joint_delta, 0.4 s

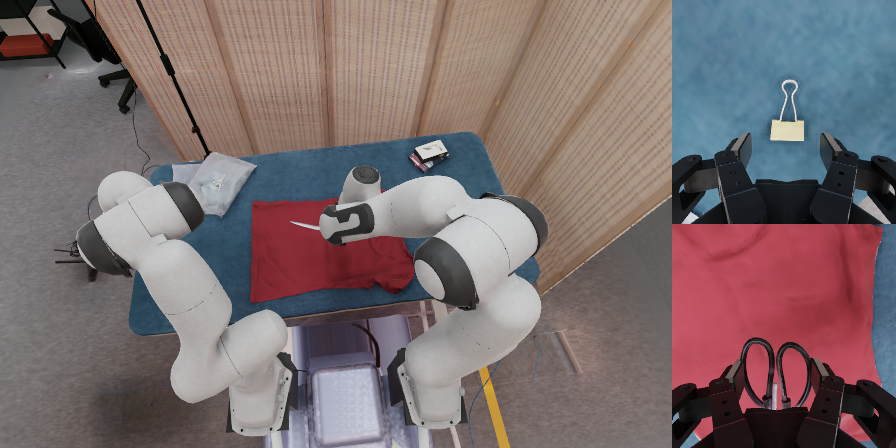R joints 20 2 10 -147 17 155 71, 411 -8 134, 4 17 -98, -98 20 0, 55. L joints 30 29 8 -123 -9 152 134, 442 607 36, 1 0 -100, -73 69 0, 59. Camera -161 23 1167, 51 -1 -86, -3 -100 -1

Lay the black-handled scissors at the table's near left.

R500500500500500500500460 L472394521475536409448502
